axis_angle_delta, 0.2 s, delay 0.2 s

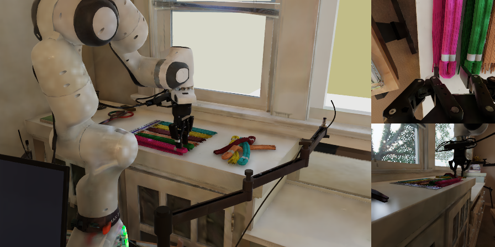R 369 -146 38, 1 -1 -100, 96 -27 1, 41. Camera -790 -459 513, 92 24 -32, 25 -97 1

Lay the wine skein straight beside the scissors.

position: 6.4 -6.4 5.8; rotation: 0.00 0.02 1.00 30.1; gripper: 4.1
